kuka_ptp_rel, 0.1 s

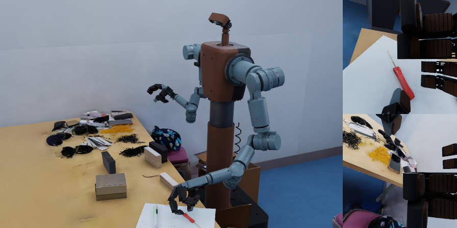R joints 89 -93 33 70 -97 -131 -38, 281 -418 182, 79 2 -61, -2 100 0, 100, tips -76 -56 119, -104 -169 115, -80 -183 111, -14 -81 61, 5 -92 53. L joints -81 -77 -123 71 -129 -36 -22, 472 613 30, -2 54 -84, 92 34 20, 36, tips -73 78 105, -76 124 112, -53 135 111, -12 83 61, 8 91 52. Camera 937 1743 893, -32 -88 -34, -94 34 0

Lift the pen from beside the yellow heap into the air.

R: GRIP(100.1)
L: PTP_REL {A1 1.88, A2 2.31, A3 1.22, A4 5.79, A5 3.14, A6 4.13, A7 -7.68}
L: GRIP(38.1)
